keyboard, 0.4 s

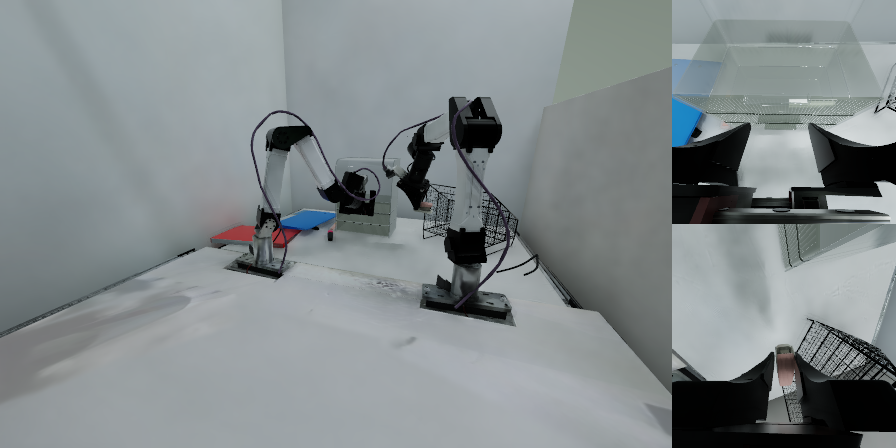R 299 226 993, -16 92 37, 53 -24 82, 28. L 103 288 1118, 36 29 89, 93 -2 -37, 90. Camera 399, 0 29 96, 100 0 0

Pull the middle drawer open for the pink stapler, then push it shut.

R> x28 L> d3 f2 w7
